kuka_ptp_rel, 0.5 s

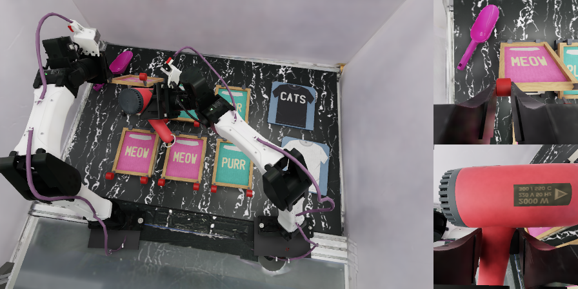R joints 42 117 98 -1 -43 50, 318 169 250, 4 96 -26, 46 -25 -85, 54. L joints 9 105 95 -32 11 9, 491 353 204, 76 -7 -65, -9 -100 1, 20. Camera 38 -43 856, 30 0 -95, 4 -100 1

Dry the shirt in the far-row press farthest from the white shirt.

R: PTP_REL {A1 3.12, A2 11.87, A3 6.85, A4 14.30, A5 -0.08, A6 6.96}
R: GRIP(34.5)
L: PTP_REL {A1 -1.74, A2 16.91, A3 29.12, A4 -11.77, A5 -1.04, A6 -1.03}
L: GRIP(17.1)
